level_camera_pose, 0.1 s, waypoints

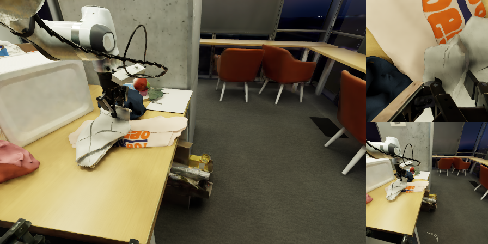R -251 345 629, 0 100 3, -39 2 -92, 36. Camera 447, 0 52 85, 100 -1 0
R437586407500600503461502408036

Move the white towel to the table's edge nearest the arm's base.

R445571392500600500440500420000
